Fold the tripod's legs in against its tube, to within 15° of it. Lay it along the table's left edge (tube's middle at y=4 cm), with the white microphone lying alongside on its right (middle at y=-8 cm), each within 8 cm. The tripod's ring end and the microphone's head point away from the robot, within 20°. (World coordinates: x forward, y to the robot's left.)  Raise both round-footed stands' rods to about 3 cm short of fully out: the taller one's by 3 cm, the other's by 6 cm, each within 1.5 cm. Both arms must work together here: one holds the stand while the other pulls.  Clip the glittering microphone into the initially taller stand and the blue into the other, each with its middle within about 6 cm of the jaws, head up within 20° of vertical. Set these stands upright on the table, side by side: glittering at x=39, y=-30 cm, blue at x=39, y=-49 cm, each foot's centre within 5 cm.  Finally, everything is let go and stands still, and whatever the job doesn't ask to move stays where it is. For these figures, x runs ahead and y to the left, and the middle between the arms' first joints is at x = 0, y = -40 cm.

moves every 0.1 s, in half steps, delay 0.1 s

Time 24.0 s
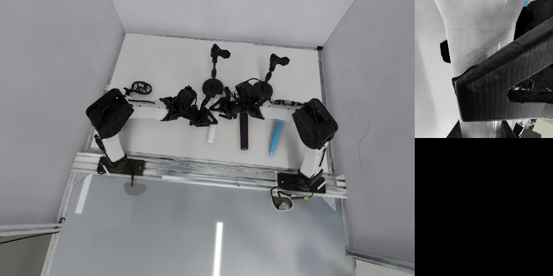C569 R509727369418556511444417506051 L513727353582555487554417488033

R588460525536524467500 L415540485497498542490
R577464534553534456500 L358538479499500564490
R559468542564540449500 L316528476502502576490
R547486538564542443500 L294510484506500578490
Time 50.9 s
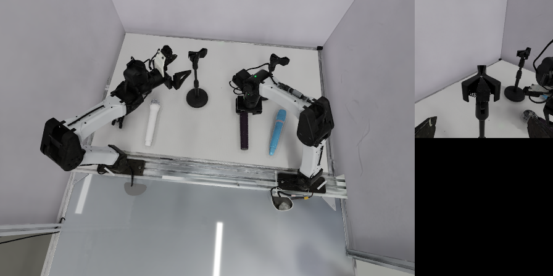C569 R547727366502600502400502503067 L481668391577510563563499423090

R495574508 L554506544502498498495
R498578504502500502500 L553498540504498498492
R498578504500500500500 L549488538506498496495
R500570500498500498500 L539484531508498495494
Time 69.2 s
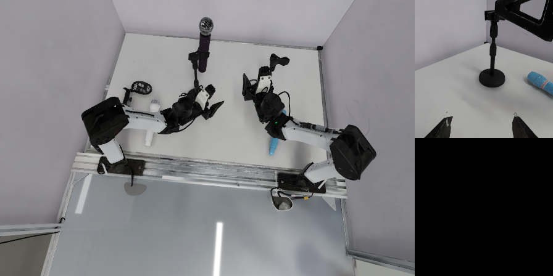C569 R549681387484500599401495484062 L515700373577516562562503422061

R610594528497530488500 L504502506498494496500
R590584547493520489500 L504502506498494496500
R572586555489510487500 L504502506496494496500
R552578548487504487500 L504504504
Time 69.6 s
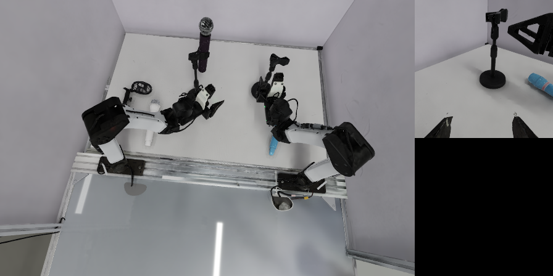C569 R568690391502499600400496502061 L516700374576515563563502423061

R539570537485502487500 L504504502
R518562523485500489500 L502504500
R505556514485500489500
R499552508487498489500
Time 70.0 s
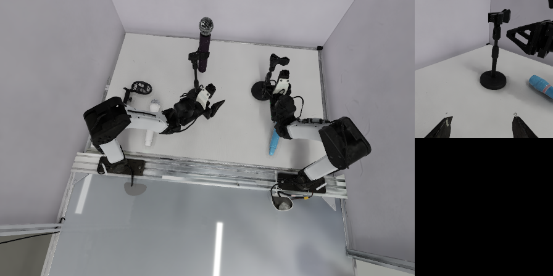C569 R574693395505500600400497505061 L516700374575515564565500424061

R499552508487500489500
R499550508487500491500
R501552508485500491500
R500546506487500491500
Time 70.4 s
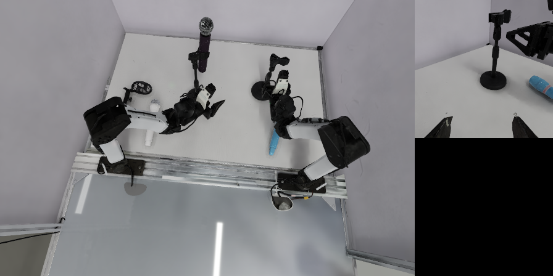C569 R574695396504501600400498504061 L516700374575515564565500424061

R502530504491500493500
R502520502494500494500
R502514500
R502510498
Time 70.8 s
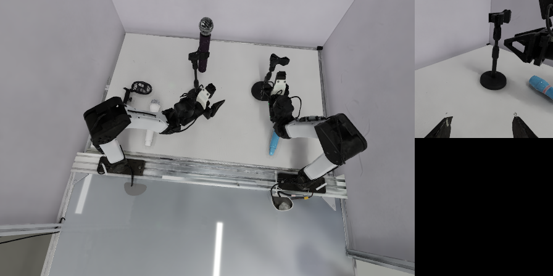C569 R574699396504504600400501504061 L516700374575515564565500424061

R502506498
R502504498
hold
hold
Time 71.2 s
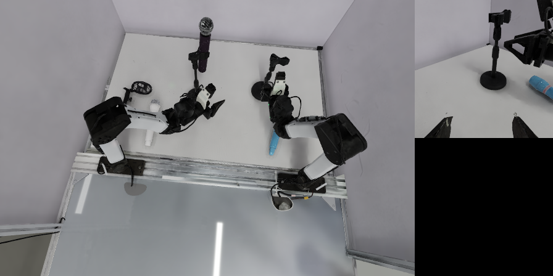C569 R574700396504506600400502504061 L516700374575515564565500424061

hold
R500496500
R500496500
R500496500
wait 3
R500496500
hold
hold
R498498526
R494500551500496500500
R496502577
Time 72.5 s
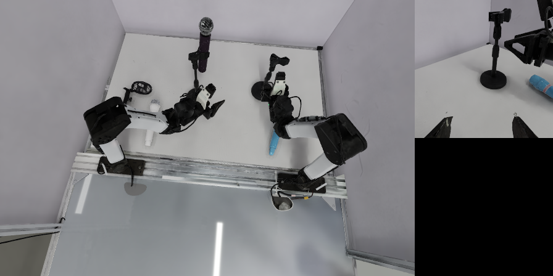C569 R575701397504506600400503504061 L516700374575516564565500424061

R493496591
R492490579502498502500
R491488565504500502500
R491488541
